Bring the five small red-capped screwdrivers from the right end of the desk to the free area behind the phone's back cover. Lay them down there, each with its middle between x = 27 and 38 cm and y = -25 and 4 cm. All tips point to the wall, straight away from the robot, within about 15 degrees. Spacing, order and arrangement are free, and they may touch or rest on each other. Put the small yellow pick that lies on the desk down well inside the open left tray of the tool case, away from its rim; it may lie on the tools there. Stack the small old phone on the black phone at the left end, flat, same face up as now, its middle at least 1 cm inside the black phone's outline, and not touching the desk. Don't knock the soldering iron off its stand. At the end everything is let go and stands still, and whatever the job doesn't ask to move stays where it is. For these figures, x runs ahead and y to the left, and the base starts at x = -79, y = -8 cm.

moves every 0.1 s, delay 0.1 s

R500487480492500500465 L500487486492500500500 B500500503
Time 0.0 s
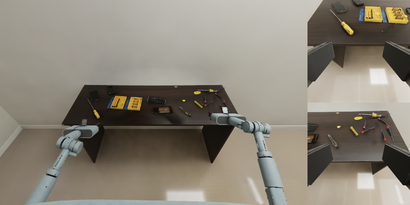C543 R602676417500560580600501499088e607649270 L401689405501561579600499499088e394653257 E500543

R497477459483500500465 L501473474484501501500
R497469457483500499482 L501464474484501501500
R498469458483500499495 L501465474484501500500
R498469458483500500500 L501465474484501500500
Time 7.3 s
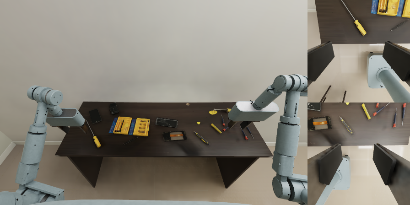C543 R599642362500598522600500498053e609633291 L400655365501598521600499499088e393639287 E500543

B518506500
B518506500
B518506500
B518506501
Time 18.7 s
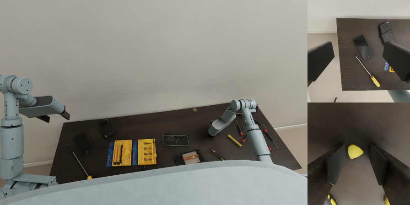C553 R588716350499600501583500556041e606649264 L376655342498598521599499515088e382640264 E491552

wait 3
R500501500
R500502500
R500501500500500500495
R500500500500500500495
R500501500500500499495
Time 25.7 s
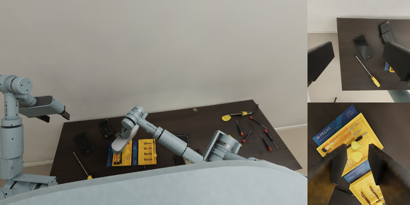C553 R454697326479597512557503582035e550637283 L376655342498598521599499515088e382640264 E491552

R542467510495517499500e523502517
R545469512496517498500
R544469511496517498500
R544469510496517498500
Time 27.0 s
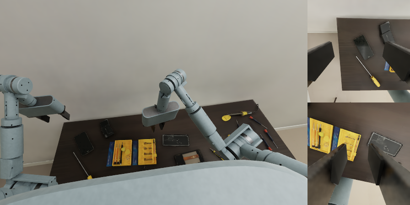C553 R497667335490599505593507535035e569638293 L376655342498598521599499515088e382640263 E491552

R554535534494507501500e534510494
R584550544493510501500e550513489
R614560546494513500500e561513484
R640562542495514498500e569510480
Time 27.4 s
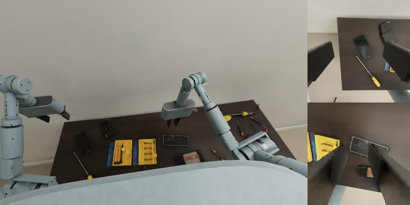C553 R531687353489599498597511522035e586642288 L376655342498598521599499515088e382640264 E491552

R659557531497515497500e572504477
R667546518499514496500e572499474
R663533505500512494500e566493475
R644519498502510494500e556490478
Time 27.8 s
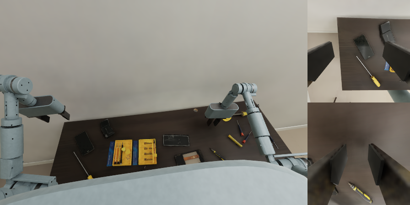C553 R601707363494600499600506502035e613643279 L376655342498598521599499515088e382640264 E491552

R611508493502507495500e542490482
R566502493501505496500e525493490
R524501497e509497496
R504501499
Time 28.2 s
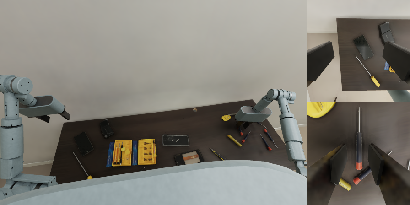C553 R633709361501600501600500495035e627640273 L376655342498598521599499515088e382640264 E491552

hold
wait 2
R500504500
R500508500500499500500
R500509500
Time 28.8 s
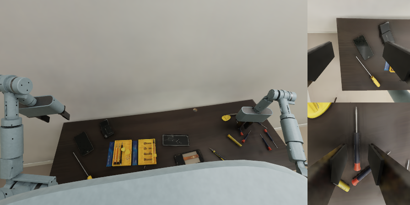C553 R633710361500600501600500495035e627640273 L376655342498598521599499515088e382640264 E491552

R500510500
R500510499
R499510499
R499506500499500500465
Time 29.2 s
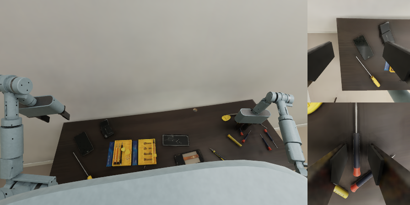C553 R633715361500600502600500496035e627640273 L376655342498598521599499515088e382640264 E491552

R499501500499500501465
R500500500500500500483
R500500500500500500491
R500500500500500500491
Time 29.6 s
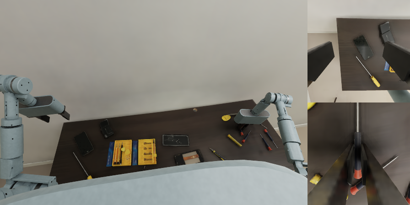C553 R633715361500600501600500496010e627640273 L376655342498598521599499515088e382640264 E491552

R500500500500500500491
R500477500
R500453500
R495446503
R488446503
R472456504501491500491
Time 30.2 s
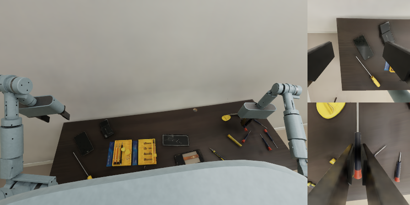C553 R630697360500600500600500496010e628638275 L376655342498598521599499515088e382640264 E491552

R460465506501483500491
R455468505501488500491
R454468506501494500491
R474483504500497500491
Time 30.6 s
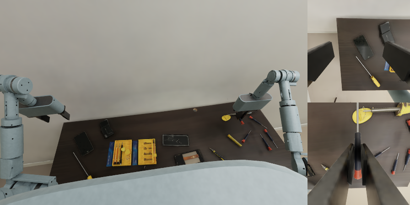C553 R612679362500600500599500513010e625637282 L376655342498598521599499515088e382640263 E491552

R494496503
hold
hold
hold
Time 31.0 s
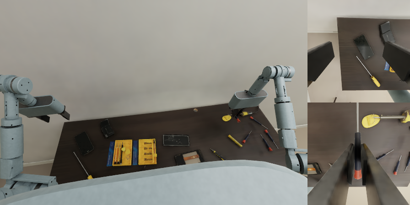C553 R609678363499600501599500514010e620638285 L376655342498598521599499515088e382640264 E491552

R490506503e493502501
R464522512499502502491e474506508
R429540520497504504491e451509515
R397551522496504504491e431507519
R373551518497501503491e417502519
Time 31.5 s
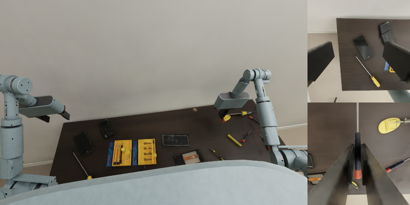C553 R583694371496600498600504508010e603639290 L376655342498598521599499515088e382640263 E491552

R362544508499498501491e412496516
R364534499501496498491e414489511
R379522492502495497491e424484507
R406511490503495498491e441484503
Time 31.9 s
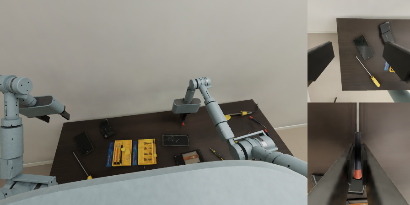C553 R533709373497600498599503510010e573637296 L376655342498598521599499515088e382640263 E491552

R444504492502496499491e465489500
R479501496e487495501
R496500499
hold
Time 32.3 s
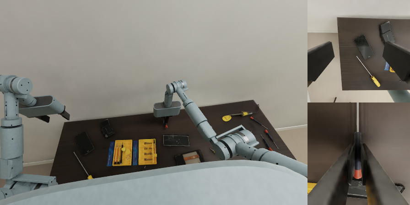C553 R512711371499600500599501515010e559633296 L376655342498598521599499515088e382640264 E491552

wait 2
R501505500
R501509500
R500511500
R500511500
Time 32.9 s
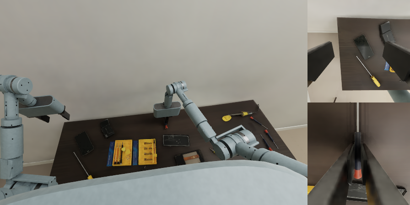C553 R512714371499600501599501514010e559633296 L376655342498598521599499515088e382640263 E491552

R500506499500500500521
R500502499500500499521
R500501499500500500510
hold
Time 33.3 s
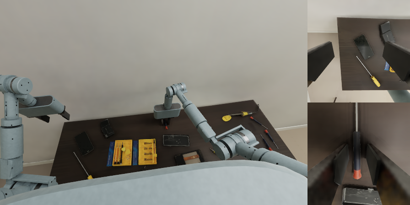C553 R513716371499600501599500514030e559633296 L376655342498598521599499515088e382640263 E491552

hold
hold
R501484500
R501468500
R515462499500508500500
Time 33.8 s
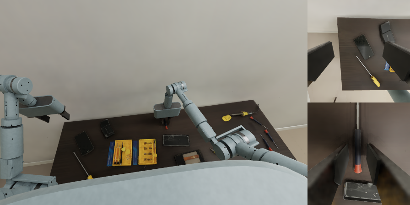C553 R512709370499600500599501514030e561634295 L376655342498598521599499515088e382640263 E491552

R531460495500516500500
R540464494501518500500e525512493
R544468493501518500500e527511493
R546470493500518500500
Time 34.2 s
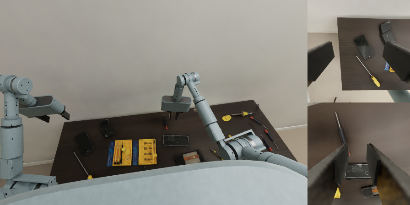C553 R528692367499600501599501488030e568637293 L376655342498598521599499515088e382640264 E491552

R545471492500519500500
R545470492501518500500
R546470492500518500500
R526484497500510500500
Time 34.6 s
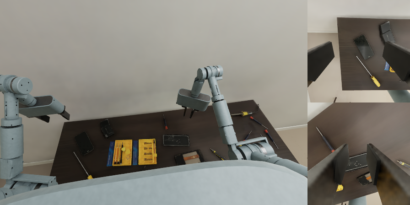C553 R548678363499600500592501460030e575640291 L376655342498598521599499515088e382640264 E491552

R506497501
hold
hold
hold
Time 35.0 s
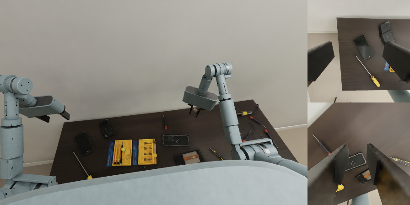C553 R550678364500600501591500458030e581641289 L376655342498598521599499515088e382640263 E491552

R516513498499502501500e510505493
R560542493497508503500e537514478
R615567483495515503500e567518460
R656572469496520501500e586514446
R599539477498513499500e553506465
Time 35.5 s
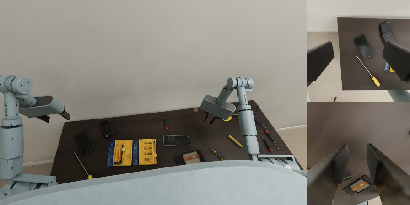C553 R593701357495600498581503442030e599645277 L376655342498598521599499515088e382640264 E491552

R599524474500511497500e550498465
R627522471504513496500e563493456
R602511473502510495500e549491466
R539502487500504498500e519495487
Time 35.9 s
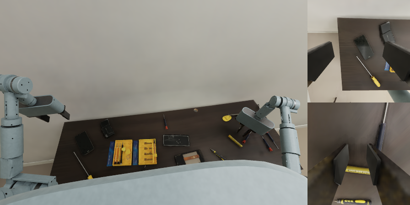C553 R637709346500600500571500429030e620645263 L377655343498598521599499514088e382639264 E491552

R507500497
hold
hold
hold
